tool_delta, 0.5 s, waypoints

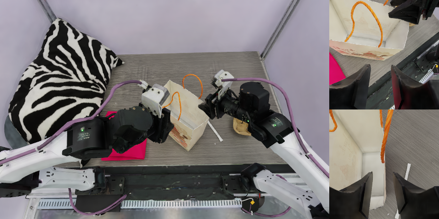R 132 580 359, -66 38 65, 70 0 72, 35. L -7 515 250, 60 46 65, 79 -20 -59, 34. Camera 856, -2 87 50, 100 3 0

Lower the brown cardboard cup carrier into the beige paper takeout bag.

R521503475499500500501 L505502531499499500499
